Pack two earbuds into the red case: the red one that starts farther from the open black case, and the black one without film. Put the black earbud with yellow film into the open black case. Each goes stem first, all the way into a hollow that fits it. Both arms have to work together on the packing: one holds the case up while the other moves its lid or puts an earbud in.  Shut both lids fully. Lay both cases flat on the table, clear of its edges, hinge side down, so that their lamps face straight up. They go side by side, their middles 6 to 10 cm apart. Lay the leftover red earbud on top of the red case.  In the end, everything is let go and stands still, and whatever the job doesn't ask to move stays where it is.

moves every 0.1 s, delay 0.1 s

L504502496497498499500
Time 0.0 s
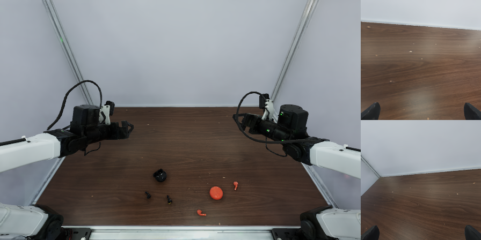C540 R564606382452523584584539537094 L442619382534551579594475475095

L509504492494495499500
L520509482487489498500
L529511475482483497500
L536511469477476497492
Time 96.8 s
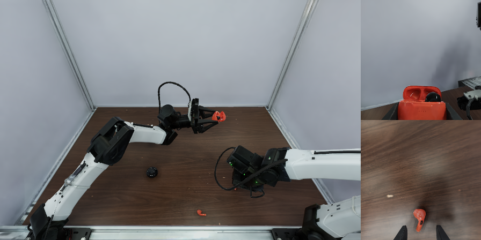C540 R559653338496591541596514477033 L540605380594472482487518402050

hold
hold
hold
hold
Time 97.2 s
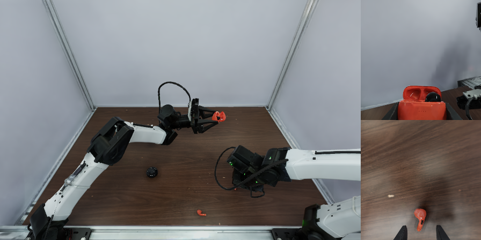C540 R559653338496591541596514477033 L540605380594472482487518402050

hold
R499503500499500499500
R497505500498499497500
R495510501497499495500
R494514502496499493500
R492510503497499495500
R491504507498500497500
R490501508499501499500
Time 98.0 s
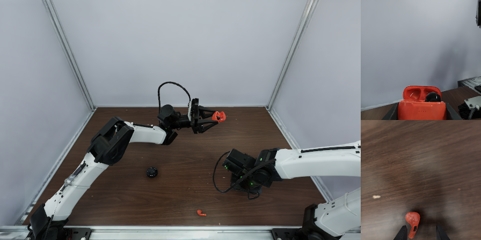C540 R560658337503593536597506477033 L540605379594472482487518403050

R492503509498501498500
R494503507
R495504507498502498500
R495503508498502498500 L500502501
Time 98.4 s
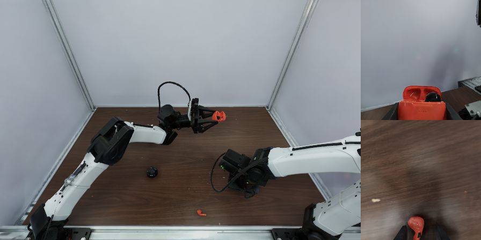C540 R559660337506594534597502477033 L540605379594472482487519403050

R495503508
R496501507
R497500506
R497500505
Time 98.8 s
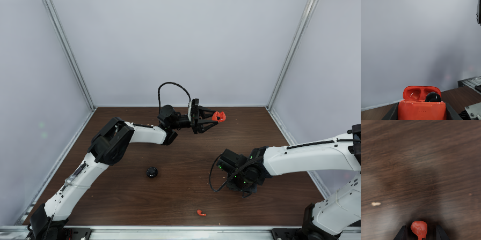C540 R558661338507594533597501477033 L540605380594472482487518403050

R497500505
R497500505
R498500504
R499500502
hold
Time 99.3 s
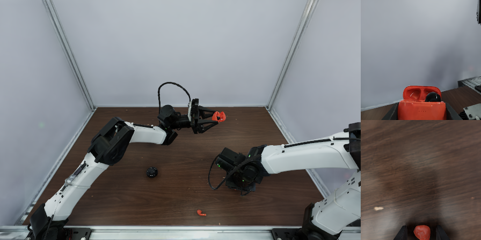C540 R558661339508594533597500476033 L540605380594472482487518403050

hold
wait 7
R500500499500500500491
R500500499500500500491
R500500499500500500494
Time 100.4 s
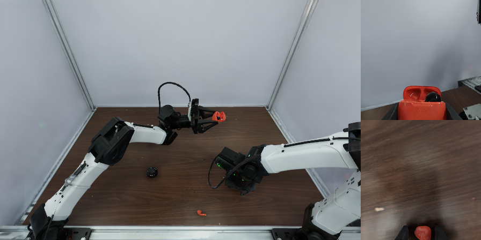C540 R558661340508594533597501476028 L540605380594472482487518403050

hold
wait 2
R500500500500500500490
R500500500500500499490
R501500500500500499493
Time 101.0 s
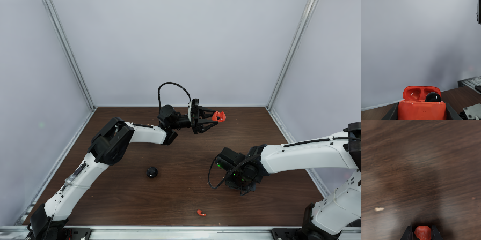C540 R558661340508594533597501476019 L540605380594472482487518403050

hold
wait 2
R501500500500500499494
R501500500500500500494
R501500500500500500495
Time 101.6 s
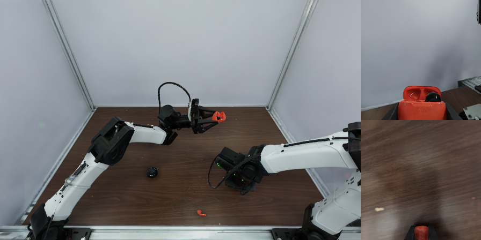C540 R558661340508594533597501475015 L540605380594472482487518403050

R501500500500500500505
hold
R500498499
R500496500501500501500
R499489500503500504500
R498481501505501507500
R488472502505507507500
R479467503504512507500
